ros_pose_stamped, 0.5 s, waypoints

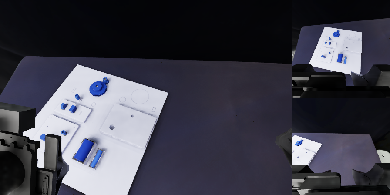R 332 -245 233, 74 2 -68, 2 -100 0, 73. L 281 210 181, 62 -9 -78, -14 -99 0, 65. Camera 225 9 538, 53 5 -85, 5 -100 -3
right_pose: {position: {x: 0.3325, y: -0.2447, z: 0.2331}, orientation: {x: -0.915, y: -0.011, z: -0.402, w: 0.005}}
right_gripper: {position: 0.0733}
left_pose: {position: {x: 0.2809, y: 0.2101, z: 0.1812}, orientation: {x: 0.940, y: -0.067, z: 0.333, w: 0.023}}
left_gripper: {position: 0.0651}

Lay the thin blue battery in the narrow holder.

right_pose: {position: {x: 0.3323, y: -0.2448, z: 0.2327}, orientation: {x: -0.916, y: -0.011, z: -0.402, w: 0.004}}
left_pose: {position: {x: 0.2813, y: 0.2151, z: 0.1755}, orientation: {x: 0.943, y: -0.050, z: 0.329, w: 0.018}}
left_gripper: {position: 0.0738}
